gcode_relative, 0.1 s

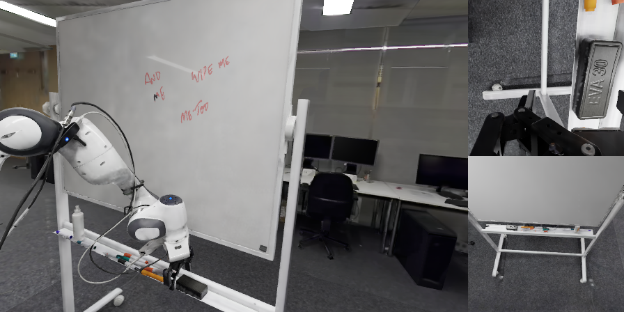R 462 -290 75, 20 -1 -98, 98 -4 20, 88. Camera -186 -717 680, 92 36 -17, 37 -93 7

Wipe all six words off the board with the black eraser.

G91 G1 X0.5 Y0.6 Z0.6 A0.0 B0.0 C0.2 S87.6
